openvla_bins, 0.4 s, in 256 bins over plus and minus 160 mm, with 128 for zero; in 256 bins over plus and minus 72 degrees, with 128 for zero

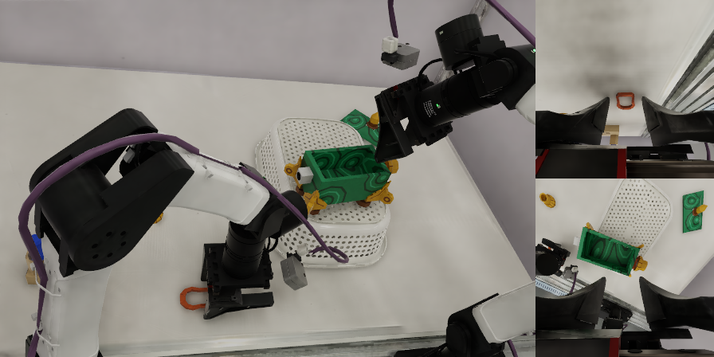R 204 -53 786, -51 20 84, 76 -36 55, 67. L -92 193 800, -17 68 71, 15 73 -66, 66. Camera 731, 19 -68 -71

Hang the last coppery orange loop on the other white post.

128 128 128 128 128 128 188 128 128 128 128 128 128 0
